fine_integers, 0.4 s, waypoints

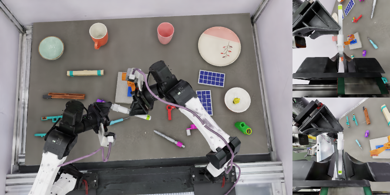R 246 32 315, -15 88 -46, 80 -17 -57, 31. L 257 115 319, 34 -77 -53, -52 31 -79, 12. Camera -14 -11 1441, 26 -1 -97, -5 -100 0
24596,3218,31477,-18042,-10324,-4367,3138,25708,11471,31896,-10295,25240,-15065,1247

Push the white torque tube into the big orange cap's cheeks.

24640,110,32886,-18059,-10359,-4177,3230,25782,11437,32080,-10216,25180,-15099,0
